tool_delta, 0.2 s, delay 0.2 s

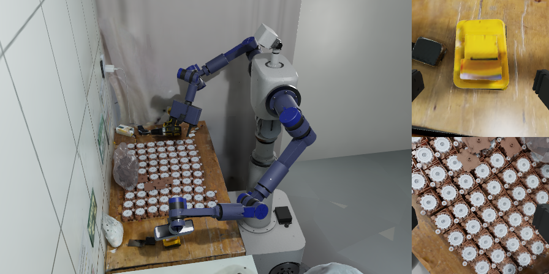R -133 1034 1561, -29 90 -32, -89 -13 44, 81. L -144 1196 1031, -17 82 55, 96 1 27, 81. Camera 1291, 0 56 83, 100 0 0

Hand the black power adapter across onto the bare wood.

R508521498499502498501 L498502504500500499501
